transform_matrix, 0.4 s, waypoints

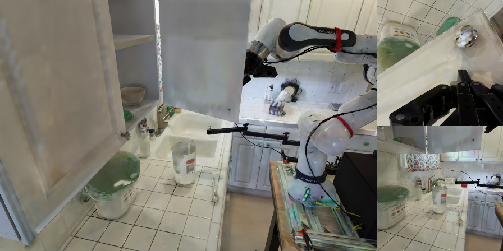R 384 41 577, 48 49 -72, -51 83 23, 1. Camera 375 924 856, 17 -88 -44, -98 -19 0
matrix: -0.711 -0.510 0.484 0.384 -0.259 0.830 0.493 0.041 -0.654 0.225 -0.723 0.577; gripper: 0.001

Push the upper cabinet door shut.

matrix: -0.724 -0.480 0.495 0.404 -0.233 0.846 0.480 0.096 -0.649 0.232 -0.725 0.567; gripper: 0.000
